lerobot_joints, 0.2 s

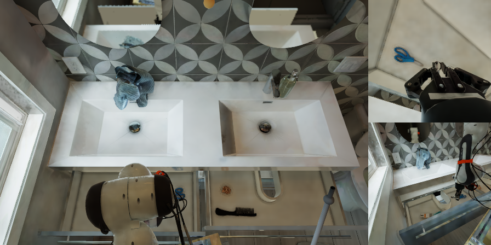R joints -8 27 3 -164 0 192 -24, 308 -24 -184, 0 0 -100, -31 95 0, 22. Camera 86 -133 1098, 44 -11 -89, -25 -97 0
{"j1.pos": -8.4, "j2.pos": 27.3, "j3.pos": 2.5, "j4.pos": -164.4, "j5.pos": 0.1, "j6.pos": 192.2, "j7.pos": -24.2, "grip.pos": 26}

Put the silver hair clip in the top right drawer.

{"j1.pos": -9.4, "j2.pos": 24.9, "j3.pos": 3.5, "j4.pos": -165.8, "j5.pos": 0.0, "j6.pos": 191.0, "j7.pos": -23.6, "grip.pos": 0}
